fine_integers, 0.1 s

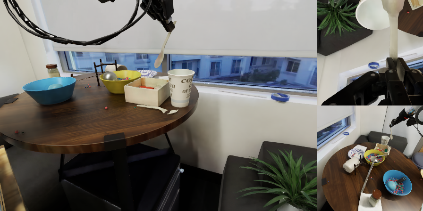R 564 -130 250, 61 -15 -78, 24 97 0, 9. Camera 161 -481 246, 64 64 -42, 70 -71 -2
56367,-13004,24978,3040,24506,-1008,942

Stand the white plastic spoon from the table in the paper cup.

60241,-15414,25255,3008,23081,-1346,0
